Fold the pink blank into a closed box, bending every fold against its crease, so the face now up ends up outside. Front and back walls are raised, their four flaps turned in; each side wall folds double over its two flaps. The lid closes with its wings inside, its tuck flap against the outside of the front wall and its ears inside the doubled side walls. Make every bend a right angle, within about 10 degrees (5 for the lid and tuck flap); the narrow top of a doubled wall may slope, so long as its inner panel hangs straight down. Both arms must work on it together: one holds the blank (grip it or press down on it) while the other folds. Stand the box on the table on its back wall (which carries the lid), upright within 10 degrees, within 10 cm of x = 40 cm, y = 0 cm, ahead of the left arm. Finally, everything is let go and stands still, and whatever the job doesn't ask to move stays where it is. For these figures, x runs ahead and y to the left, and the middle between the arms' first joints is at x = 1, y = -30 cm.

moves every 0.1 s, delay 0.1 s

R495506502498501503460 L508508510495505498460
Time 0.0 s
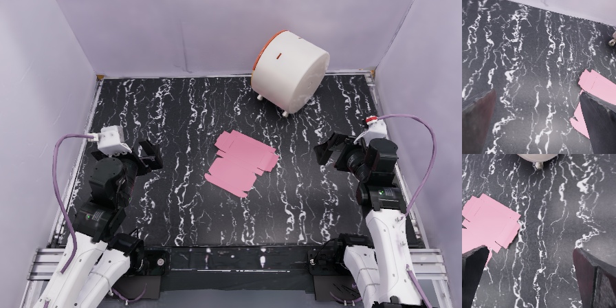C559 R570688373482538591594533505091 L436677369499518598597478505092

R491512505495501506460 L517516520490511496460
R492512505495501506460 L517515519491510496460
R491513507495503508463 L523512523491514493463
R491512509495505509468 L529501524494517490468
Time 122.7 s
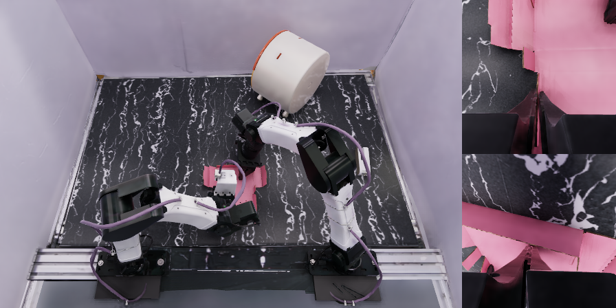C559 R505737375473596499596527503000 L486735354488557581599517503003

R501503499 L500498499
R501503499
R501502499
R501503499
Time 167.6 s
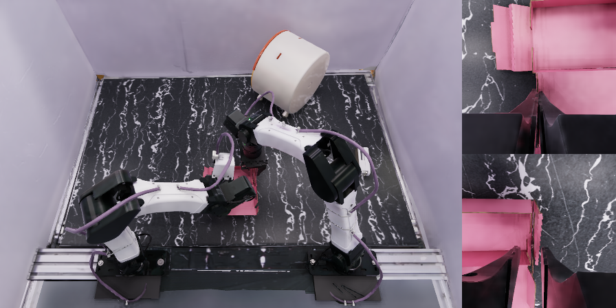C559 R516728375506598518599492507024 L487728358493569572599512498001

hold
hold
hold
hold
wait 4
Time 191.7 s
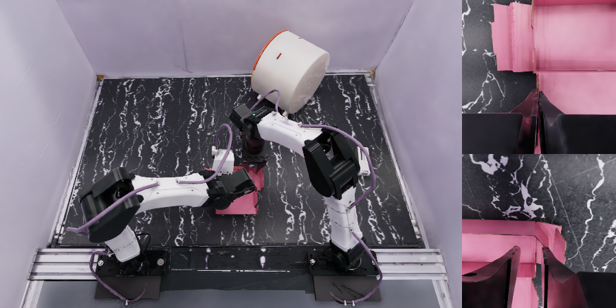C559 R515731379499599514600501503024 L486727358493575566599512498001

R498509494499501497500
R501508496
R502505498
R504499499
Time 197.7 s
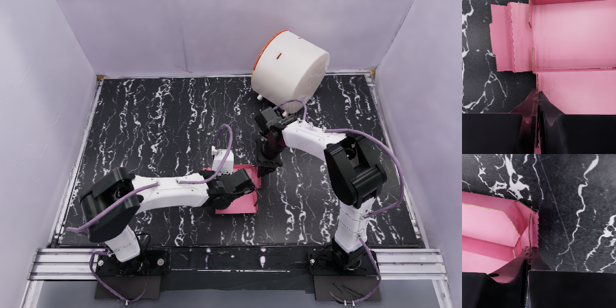C559 R521731374480597510598519504001 L486727358492574567599512498001

R509511497498503467499 L502500499
R508509497499503467499 L502500499
R508508496499503467499
R509507496499502482499
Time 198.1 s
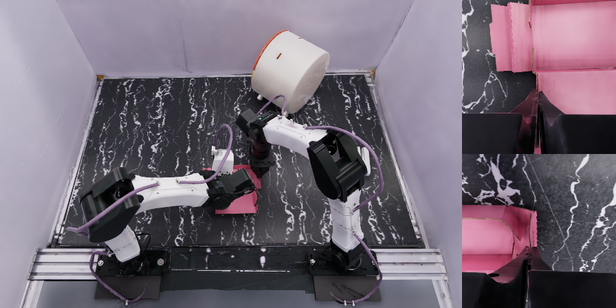C559 R521732375507599510600493504001 L486727358492574567599513498001

R510505496499502497499
R511504496498502510499
R508501496498501518499
R506500499498501522499
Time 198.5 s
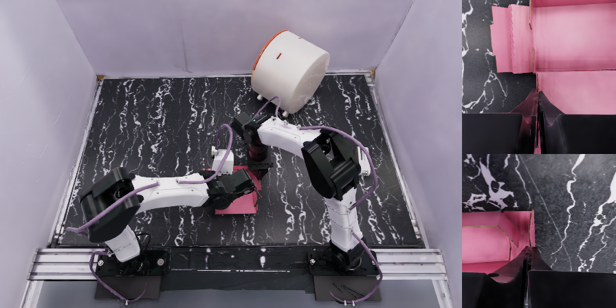C559 R522734374506599510600494503001 L486727358492575566599512498001

R503500500499500524499
R500499500499499525499
R497498501500498526499
R496497502500498526499 L498500501
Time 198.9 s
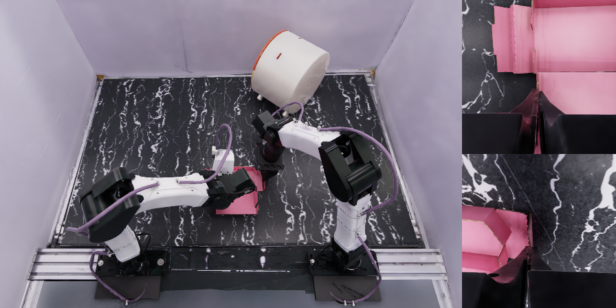C559 R525734373481598507598519500001 L487727358493575566599511498001

R496497502500498527499 L498500500
R496498502501498527499 L498500500
R496497502501498527499 L497500500
R496497502501498527499 L497500500
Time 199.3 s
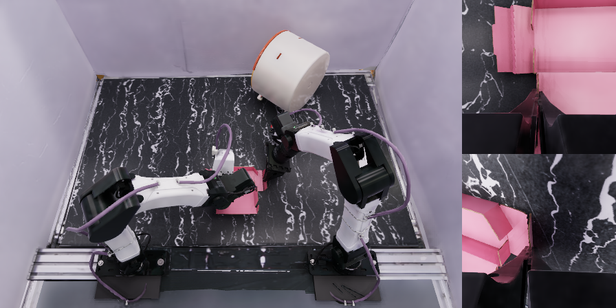C559 R526735373457590507590543500001 L487727358493575566599511498001

R496496502501498527499 L497500500
R496496502501498527499 L497500500
R496496502501498528499 L497500500
R496497502501498520499 L497500500
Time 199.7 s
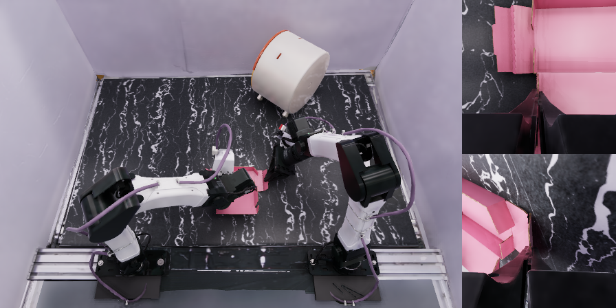C559 R527735373436576508576565499001 L487727358493575566599511498001

R495498502501498513499 L498500499
R495501502500498507499 L498500500
R496503501500499504499 L498501499
R498505500
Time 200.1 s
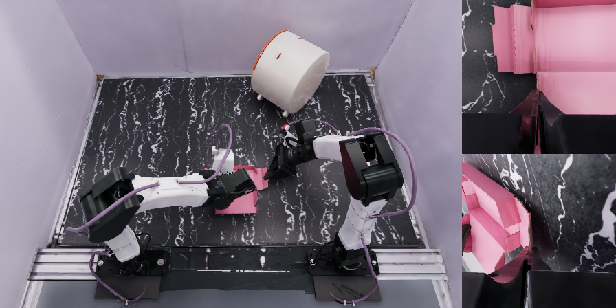C559 R526733373429569509570572501001 L486727358492574567599512498001

R499506499
R499506499
R500505499
R500503499
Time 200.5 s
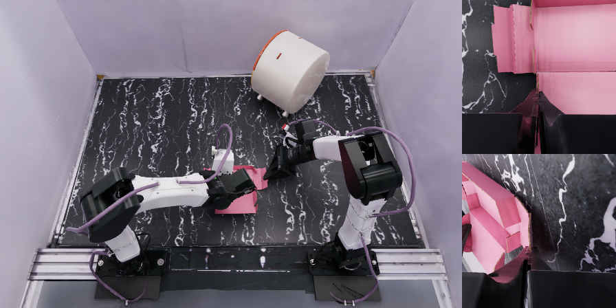C559 R526734374427568509569573502001 L486727358492574567599512498001

hold
hold
hold
R500501499499500500524
R500501499499500500524
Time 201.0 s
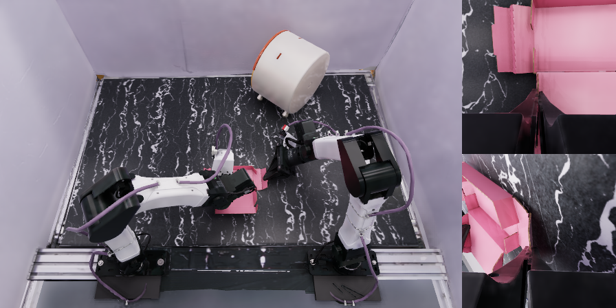C559 R526735374427568508568573501004 L486727358492574567599512498001

R501501499499500500520
R502500499
R506496499
R510492499
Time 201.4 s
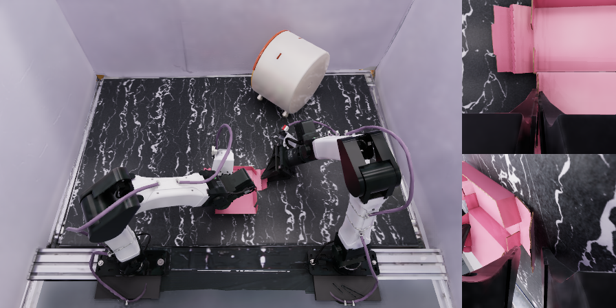C559 R526735374427568508568573501024 L486727358492574566599512498001

R513488498
R514484497
R506482500502498492500
R499479504504498485500
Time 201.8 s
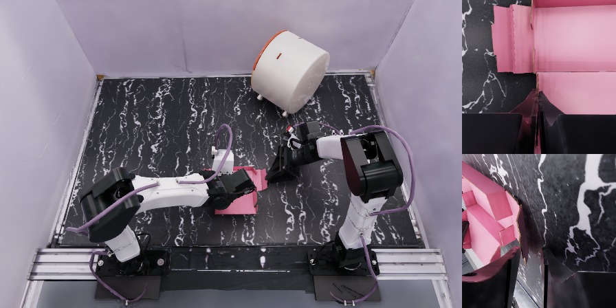C559 R530735372428569506569573497024 L486728358492575566599512498001

R493478508506497478500
R491479510507498474500
R493482508505500471500
R498485507503502470500
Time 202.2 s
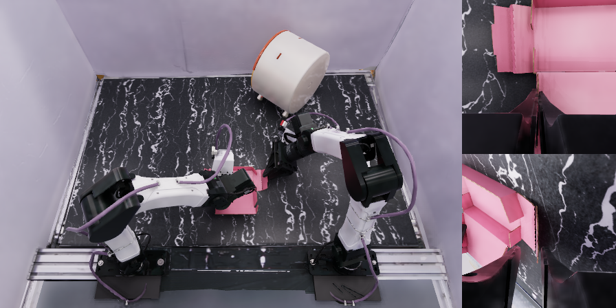C559 R527731374439579506579561503024 L486728358492575566599512498001

R501485507503503469500
R502486507503504469500
R501494505502504469500
R500502503500504470500
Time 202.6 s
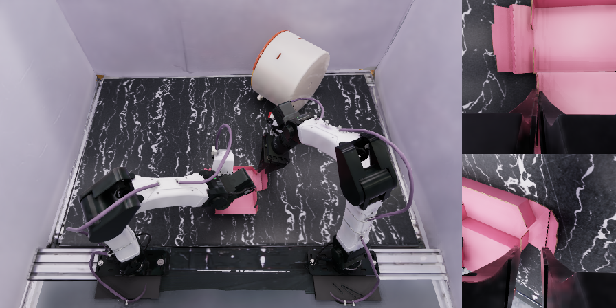C559 R522725377461592510592538507024 L486728358492575566599512498001

R499508501499505470500
R499508502500505471500
R498505503502504472500
R498502505503504472500
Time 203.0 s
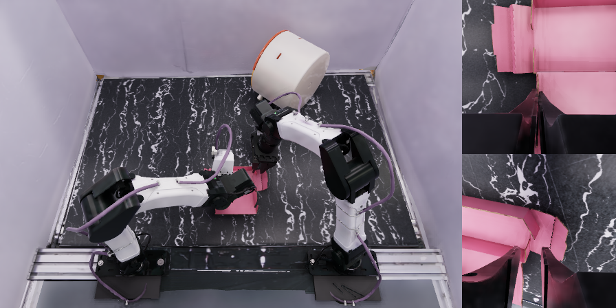C559 R518729378482598508598517506024 L486728358492575566599512498001

R503505504503504478500
R507509503503504484500
R512509501502504489500
R510507502502503492500
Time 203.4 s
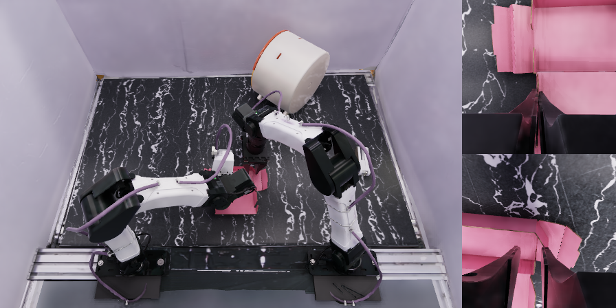C559 R515731378494599508600505506024 L486728358492575566599512498001

R506505501502502493500
R503504501502502493500
R500503500503502493500
R498501501503502494500
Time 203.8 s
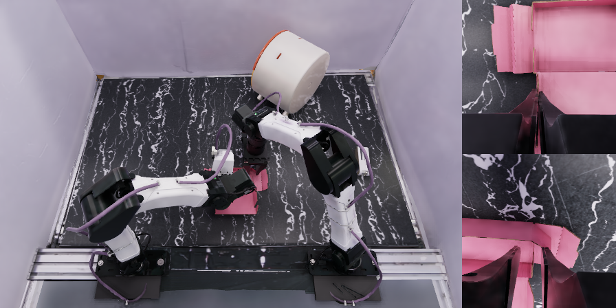C559 R516733378496600507600504504024 L486728358492575566599512498001

R496500502503502494500
R494500501503501494500
R496500502503501495500
R498500503504501495500
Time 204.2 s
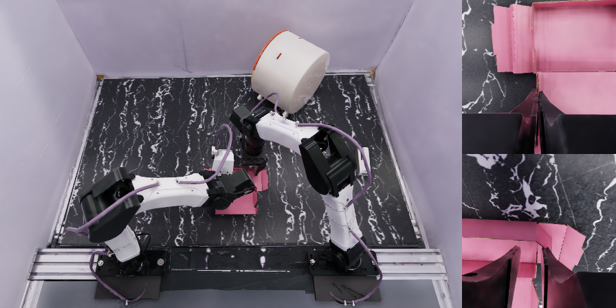C559 R514733377497600507600502504024 L486728358492575566599512498001

R502494505502501495500
R504488507500501495500
R505482514499501495500
R506479517497501495500
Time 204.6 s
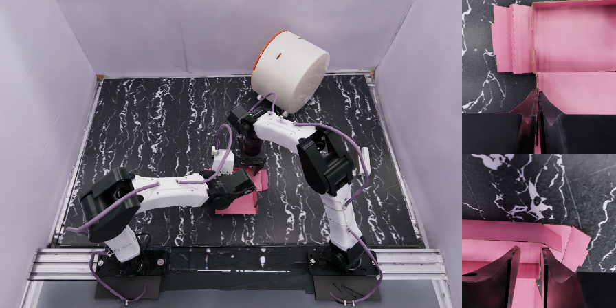C559 R513733378497600506600502504024 L486728358492575566599512498001

R508484517496500495500
R511490514495500495500
R512495507495499494500
R510496504496499494500
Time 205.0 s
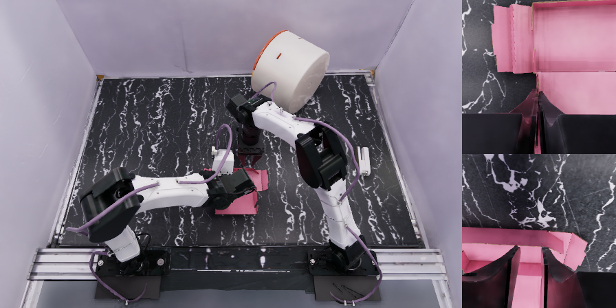C559 R512730385497600504600503502024 L486728358492575566599512498001

R508495505497498495500
R507493507498498495500
R508494509499499496500
R509494506499499495500
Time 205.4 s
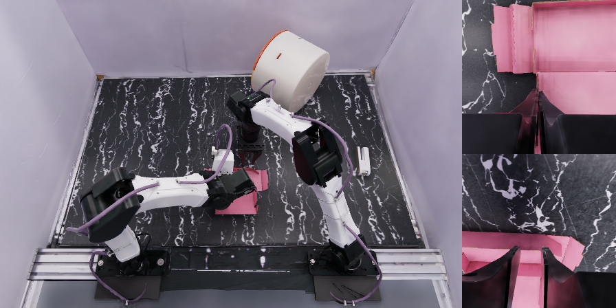C559 R512730387497600501600503503024 L486728358492575566599512498001

R509495502499499495500
R508494500499499495500
R507495500500499496500
R507495500500499496500
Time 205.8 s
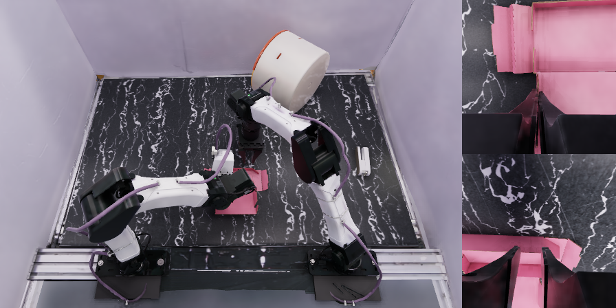C559 R512730388498600500600502503024 L486728358492575566599512498001

R507495501501499496500
R507495501501499496500
R506497502501500497500
R505499502501500497500
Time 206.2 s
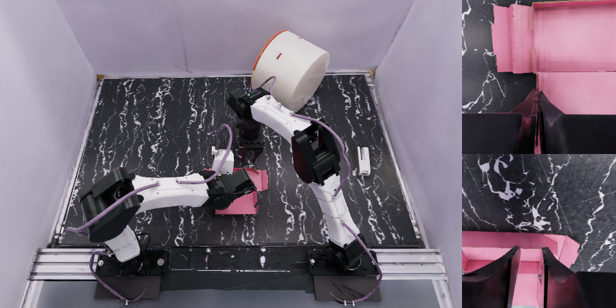C559 R513728387500600499600500504024 L486728358492575566599512498001

R503500501
R502500501
hold
hold
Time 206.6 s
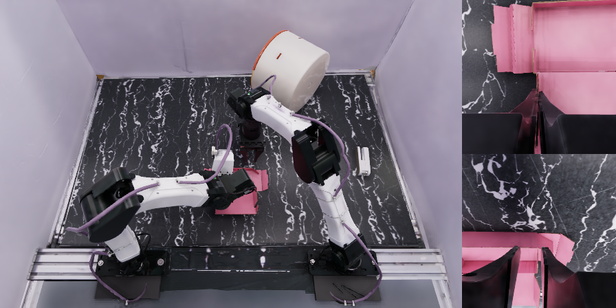C559 R514728388502600500600498504024 L486728358492575566599512498001

hold
hold
R502501496500494501500
R504500492500488502500
R507500488500483503500
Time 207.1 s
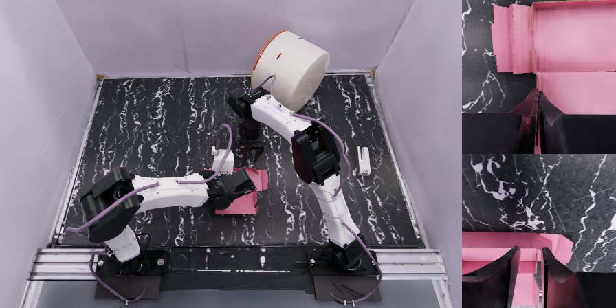C559 R515729387502600500600498506024 L486728358492575566599512498001

R507497486500480504500
R504489488502478506500
R501482490503477508500
R498481489502476507500
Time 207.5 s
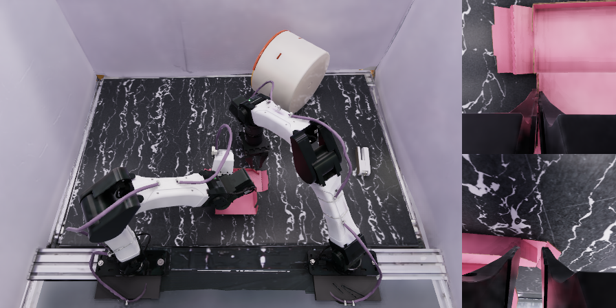C559 R519733384503600498597497525024 L486728358493575566599512498001

R496484489501476506500
R493487491501476506500
R493488490501476505500
R491488490501476505500
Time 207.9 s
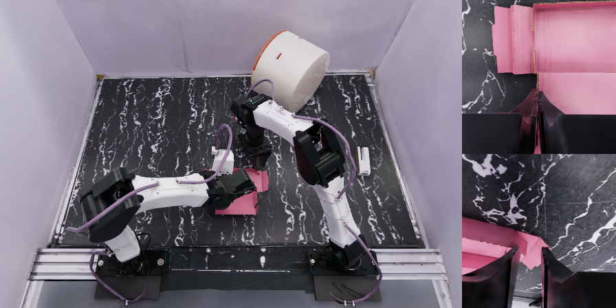C559 R520732384502600497590499543024 L486728358493575566599512498001

R490488490501476505500
R491492491501482505500
R492495492501488505500
R493497493501493505500
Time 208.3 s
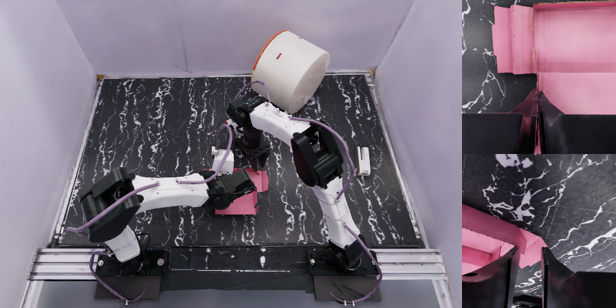C559 R520732382502600497582500558024 L486728358493575566599512498001

R492498494502496505500
R491498496502497505500
R490500496502498505500
R490501495502498505500
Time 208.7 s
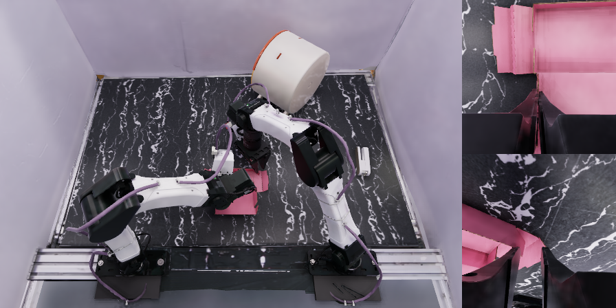C559 R520733382502600496580500560024 L486728358493575566599512498001

R490501495502498505500
R490501495502498505500
R490500495501498504500
R490500495501498504500
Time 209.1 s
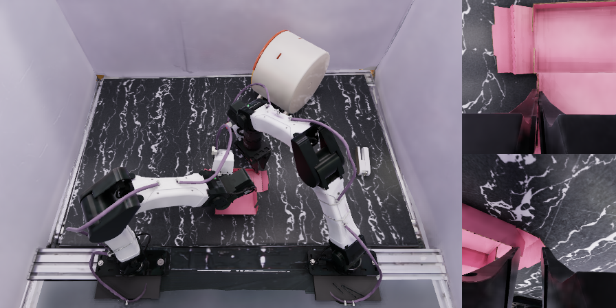C559 R520733382502600497580500560024 L486728358493575566599512498001

R490500495501498504500
R490500496501498504500
R491500496501498504500
R492500496501499503500
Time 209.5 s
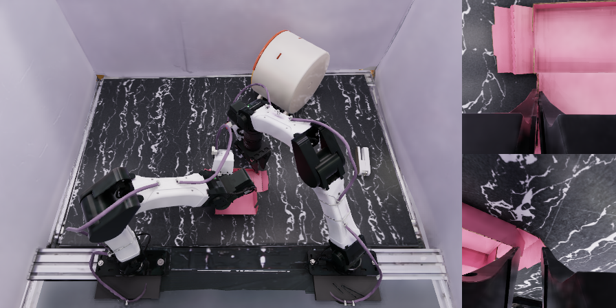C559 R520733381501600498580500561024 L486728358493575566599512498001

R493501497
R495501499
R497501500
hold
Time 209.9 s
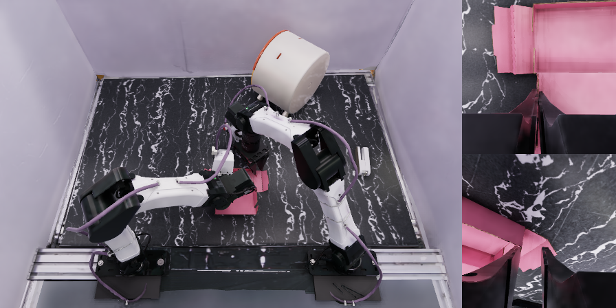C559 R517734380498600499578502562024 L486728358492575566599512498001

R503499501
R506498500
R507498500
R506498500
R504498499
R503498499
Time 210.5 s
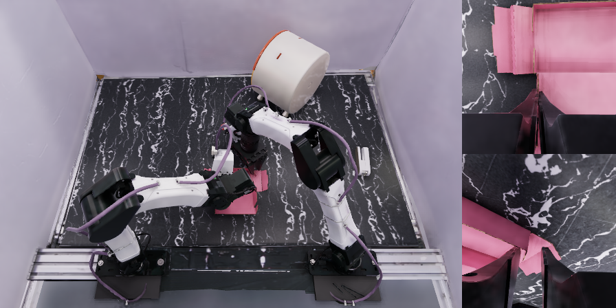C559 R516734381497600499578503562024 L486727358492574566599512498001

R502499500
R501499501
R501499502
R500499502
